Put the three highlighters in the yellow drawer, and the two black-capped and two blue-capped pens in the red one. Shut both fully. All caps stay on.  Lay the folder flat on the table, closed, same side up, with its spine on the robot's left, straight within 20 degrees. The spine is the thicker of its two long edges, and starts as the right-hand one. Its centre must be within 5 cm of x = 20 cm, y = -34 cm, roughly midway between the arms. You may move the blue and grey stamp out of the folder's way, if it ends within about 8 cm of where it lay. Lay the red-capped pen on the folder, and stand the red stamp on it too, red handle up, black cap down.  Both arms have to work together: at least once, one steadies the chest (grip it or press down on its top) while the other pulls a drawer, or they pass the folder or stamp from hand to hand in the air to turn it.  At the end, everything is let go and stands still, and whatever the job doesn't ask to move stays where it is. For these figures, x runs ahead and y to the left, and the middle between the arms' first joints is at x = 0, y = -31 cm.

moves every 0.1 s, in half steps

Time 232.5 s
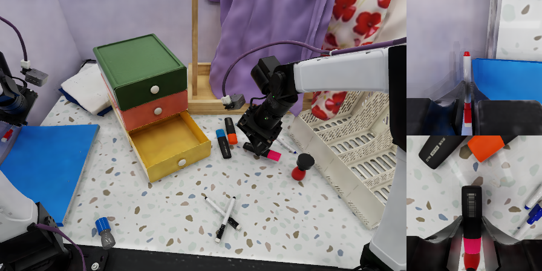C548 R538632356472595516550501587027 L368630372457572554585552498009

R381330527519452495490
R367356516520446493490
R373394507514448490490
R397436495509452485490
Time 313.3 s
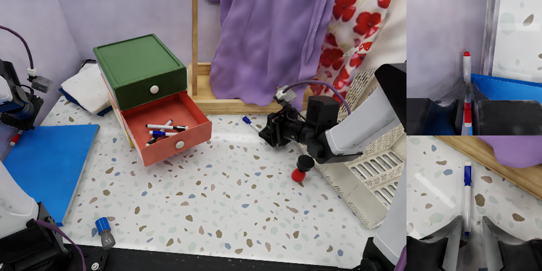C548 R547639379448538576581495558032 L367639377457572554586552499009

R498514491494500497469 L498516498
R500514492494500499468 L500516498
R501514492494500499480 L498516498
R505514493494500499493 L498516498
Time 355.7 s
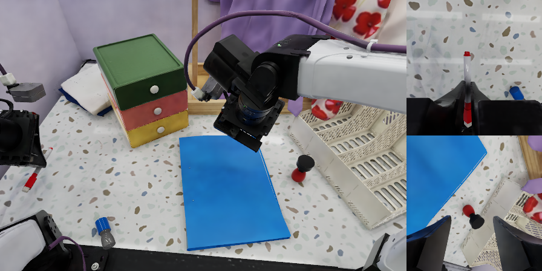C548 R536604342506586551553454571063 L417610325504585552600499495009

R617554453444564559500 L499498526504490509492
R605554459448564559500 L484496521506490511492
R590556466457560555500 L480496521506492511492
R578558474464556550500 L480494519508496512492
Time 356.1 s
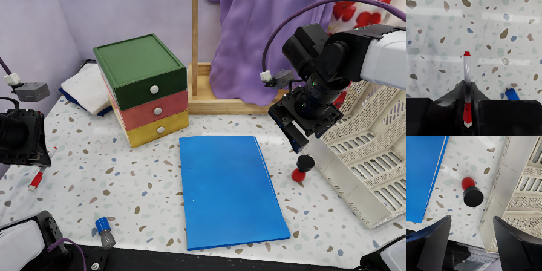C548 R562608339505595532583478551063 L418611325502586551600498499009

R542552479474540542500 L482494519508496512492
R511542486481526535500 L482494519508498510492
R477530492491512529500 L492500509503486507492
R462526495493504527500 L501506494495474503492
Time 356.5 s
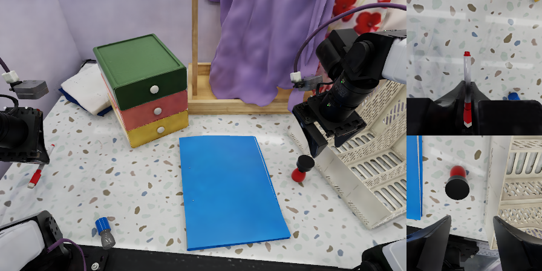C548 R570611337504597525591487539063 L417610327499585553600501501009

R462524495494502523500 L549510487492478499492
R464524495494504523500 L588512484490486498492
R464524497494504521500 L629510483494498497492
R466524498496504522500 L644510482495498495492
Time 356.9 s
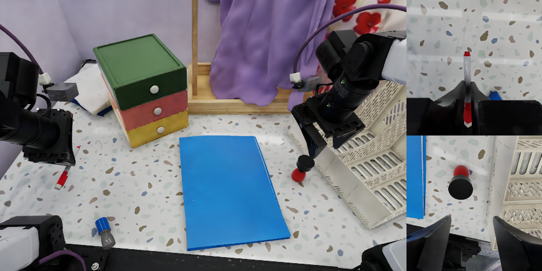C548 R569611336501597524591490539063 L434611326502586551600500495009

R467520500496502520500 L657516474495502495492
R473516503499502516500 L668520472496506499492
R480508508500500512500 L671520475500510502492
R487506506500500508500 L676512486506510499492
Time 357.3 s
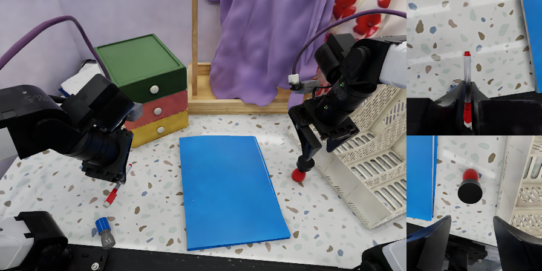C548 R566613336495597523592496538063 L462617317510590543597501475009

R493504503 L678498497517508495492
L686488498523510488492
L676488494523514488492
R504502499 L661492489520514490492
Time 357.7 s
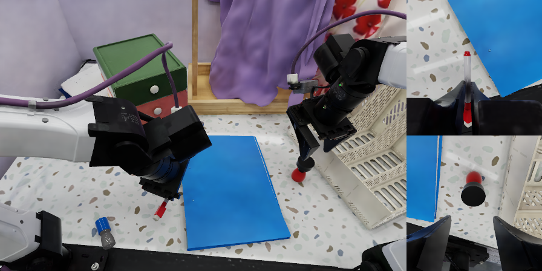C548 R565613337493597523592498538063 L489621312515588544592503462009

R504502499 L614492499516508491492
R504500499 L577490504514504492492
L536484515511498494492
L519480518511496496492
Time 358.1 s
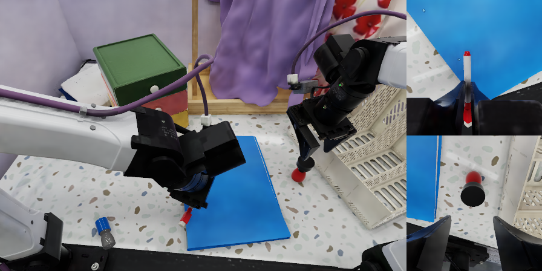C548 R565614337493597523592498538063 L500622310519587546591502458009

L514482515509496498492
L510484514509498498492
L508484512506498499492
L508484514506498499492
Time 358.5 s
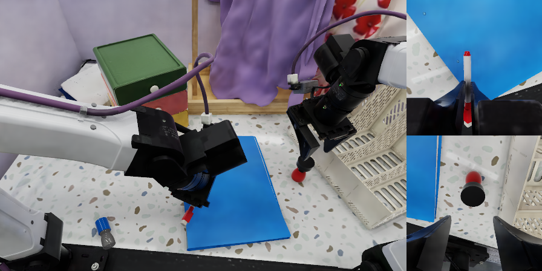C548 R565614337493597523592498538063 L501621311520586547591502458009

L506486511506498499492
L501492506
L495500503
L496502499
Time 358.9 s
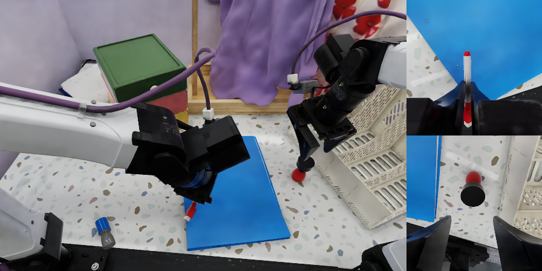C548 R565614337493597523592498538063 L502620312520584550591502459009

L496502499
L496502497
L496502497
hold
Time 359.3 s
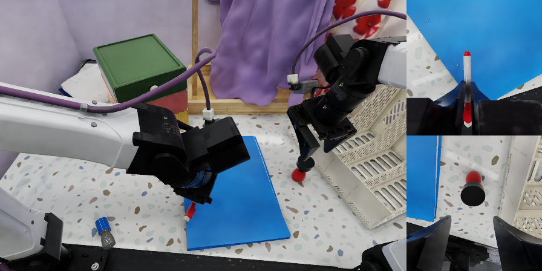C548 R565614336493597523592498538063 L502620312520585550591503459009

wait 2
R498504510504500499500 L509500504500502498492
R496508520508500501500 L521498508501504494492
R496524524508500501500 L536508523501502492492
R495538526508500501500 L550514538502502488492
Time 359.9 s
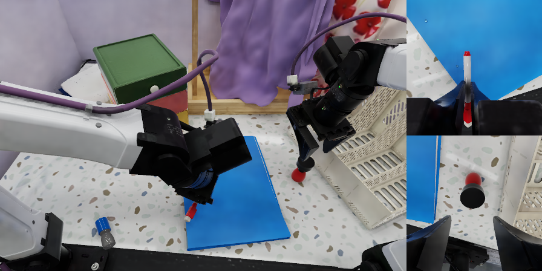C548 R565615337493597523592498538063 L503621313519585550591503459009

R494554521 L548536539502500490492
R495560517504500501500 L538554536502500490492
R495554515502500500500 L521564520499502496492
R495544513 L500572508498504500492
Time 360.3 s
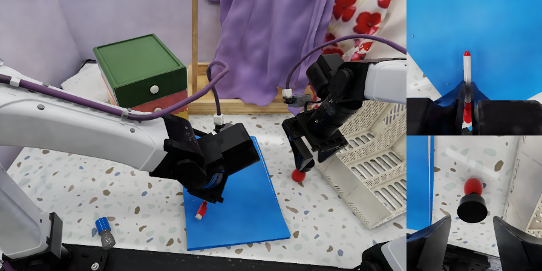C548 R565623336493598521592498538063 L508627317520584551592502460009

R495528515504500501500 L491560502
R495518513 L491542502496502501492
R495508515 L499520504
R495506513 L503512505
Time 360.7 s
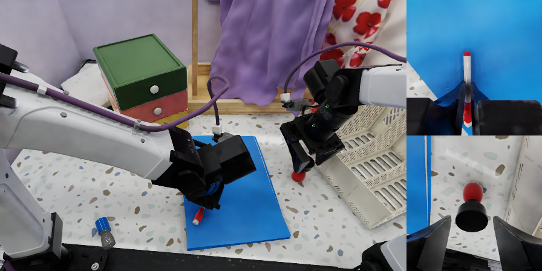C548 R565627337493598521592498538063 L506634316518584550591505459009

R496504509 L501510504
R497504507 L499510504
R497502507 L499508504496502497518
R497502507 L499508504496502497518
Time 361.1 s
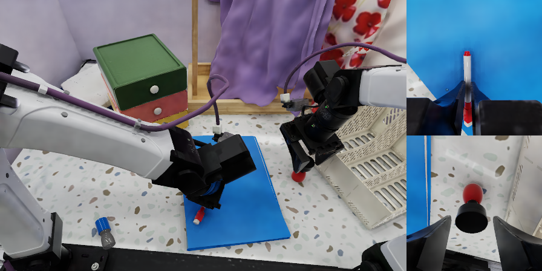C548 R565627337493598521592498538063 L507634317519584550591504459009

R497502507 L498508502498502498516
R497502506 L496508497
L497508495
hold
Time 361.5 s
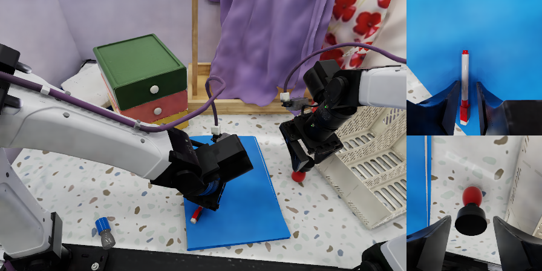C548 R565627338493597523592498538063 L506635317520585549591503459025

hold
R500500498500500500466
R500500498500500498466
R500500498500500498476
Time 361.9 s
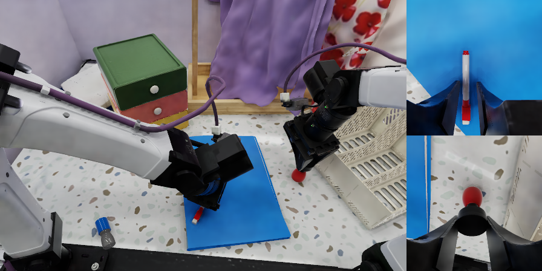C548 R565628338493597523592498538040 L506635317520585549591503459025

R500498500500500500490
R502500500500500500490
R502500500500500500490
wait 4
R502496488494500499490
R506492477491500496490
R506470477490500498490
R506450479490500498490
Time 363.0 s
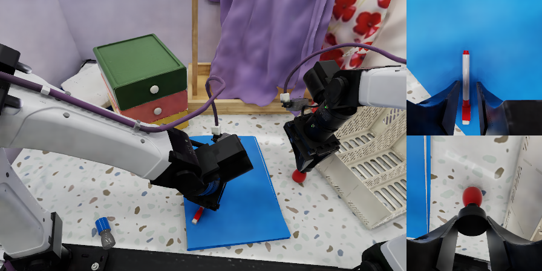C548 R565627336494598520592498538040 L506635317520585549591503459025

R504428491496500499490
R495412515508500501490
R494420521512500502490
R497436514512500502490
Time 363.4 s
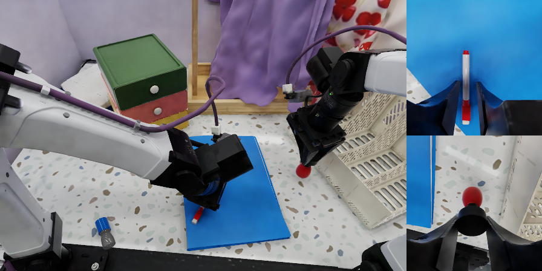C548 R565620337494598519592498538040 L506635317520585549591503459025

R499456506508500501490
R500466502
R499468506506500501490
R499468508508500501490
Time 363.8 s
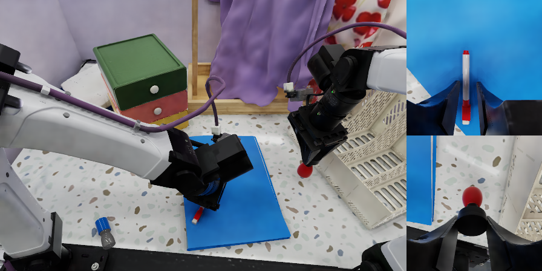C548 R566619336494598519592498538040 L506635317520585549591503459025

R498468510508500501490
R496468511510500502490
R498472512508500501490
R499480506506500501490
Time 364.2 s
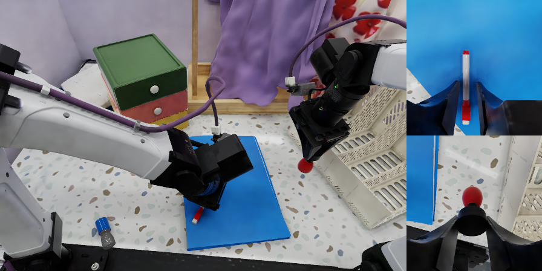C548 R565615338494597522592497538040 L506635317520585549591503459025

R500492502
hold
hold
hold
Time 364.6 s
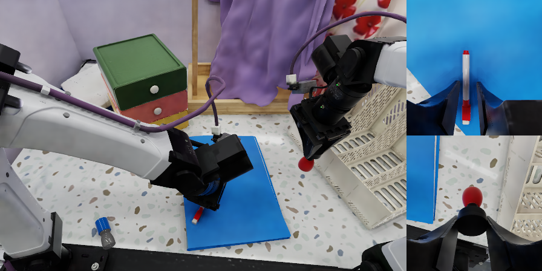C548 R565614338494597522592497538040 L506635317520585549591503459025

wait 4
R484496501500510508490 L491494496497500506500
R467488500501518516490 L481490490494502509500
R440466505510530534490 L498462487490504498500
R414444512517538550490 L523432488487506483500
